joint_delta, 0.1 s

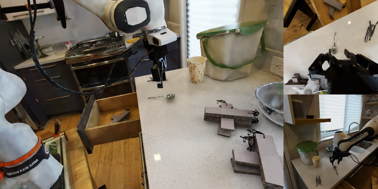R joints -24 2 21 -128 1 133 43, 544 -23 84, 5 1 -100, 73 69 4, 60. Camera 241 -516 369, 33 80 -49, 87 -46 -17

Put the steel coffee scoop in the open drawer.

R502519499526482461532499
